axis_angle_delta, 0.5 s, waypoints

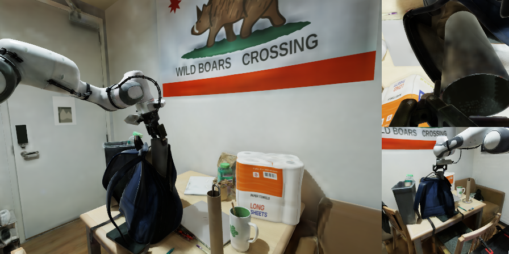R 776 68 400, 32 -7 -94, 21 98 -1, 81. Camera 223 -619 574, 74 66 -11, 66 -75 -1

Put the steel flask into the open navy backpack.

position: -1.2 -0.5 -2.4; rotation: 0.58 -0.79 -0.19 0.9; gripper: 4.1
